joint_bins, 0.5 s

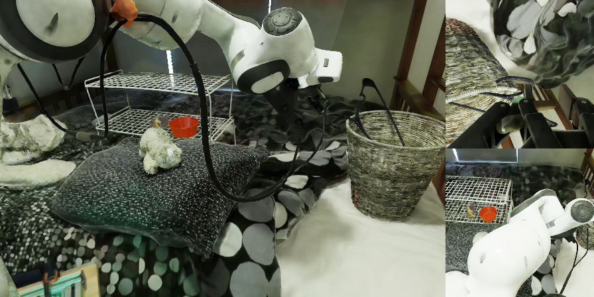R joints 28 23 -11 -98 42 162 -13, 773 244 328, 60 37 -71, -7 91 41, 34. Camera 240 -366 617, 33 82 -47, 92 -40 -5

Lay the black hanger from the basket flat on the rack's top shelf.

130 147 118 155 125 120 160 100
